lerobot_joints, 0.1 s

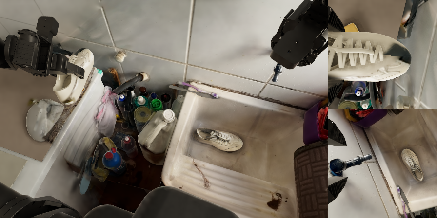R joints 37 -161 -48 -59 -32 -40 86, 547 -150 342, 26 -12 -96, 42 91 0, 52. L joints 74 97 92 -84 151 76 64, 435 499 121, 33 4 -94, 22 -98 4, 75. Camera 106 32 751, 43 15 -89, 32 -95 0
{"right_j1.pos": 37.5, "right_j2.pos": -161.4, "right_j3.pos": -47.9, "right_j4.pos": -58.9, "right_j5.pos": -32.3, "right_j6.pos": -39.6, "right_j7.pos": 85.6, "right_grip.pos": 55, "left_j1.pos": 73.9, "left_j2.pos": 96.6, "left_j3.pos": 91.6, "left_j4.pos": -83.9, "left_j5.pos": 150.9, "left_j6.pos": 75.6, "left_j7.pos": 63.7, "left_grip.pos": 80}

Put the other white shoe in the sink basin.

{"right_j1.pos": 31.0, "right_j2.pos": -156.9, "right_j3.pos": -45.6, "right_j4.pos": -70.0, "right_j5.pos": -32.9, "right_j6.pos": -29.6, "right_j7.pos": 82.9, "right_grip.pos": 55, "left_j1.pos": 74.1, "left_j2.pos": 98.4, "left_j3.pos": 93.0, "left_j4.pos": -86.6, "left_j5.pos": 146.0, "left_j6.pos": 80.2, "left_j7.pos": 56.2, "left_grip.pos": 37}
